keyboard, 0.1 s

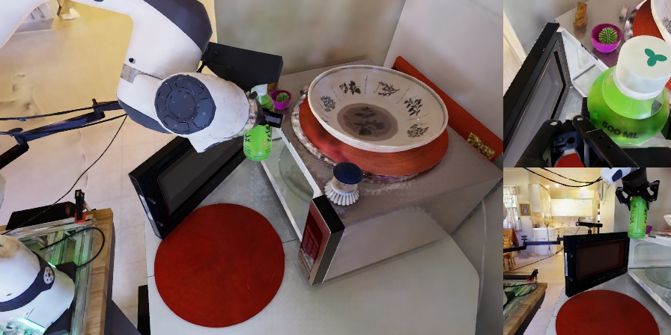R 16 437 548, 27 62 73, 93 1 -36, 64. Camera 851, 0 74 67, 100 0 0

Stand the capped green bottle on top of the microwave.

> d6 r15 w23 x40
